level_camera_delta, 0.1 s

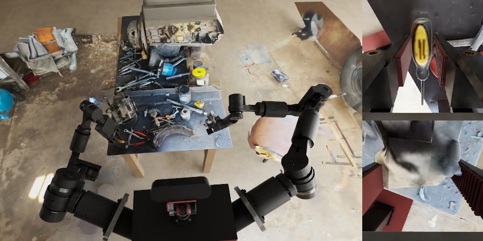R 168 1153 603, -14 94 32, 91 -1 42, 68. L -397 1208 559, 20 98 -6, 27 0 96, 24. Camera 1271, -2 87 50, 100 2 0

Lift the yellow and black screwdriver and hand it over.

R467500492505503502498 L500500500500500500476
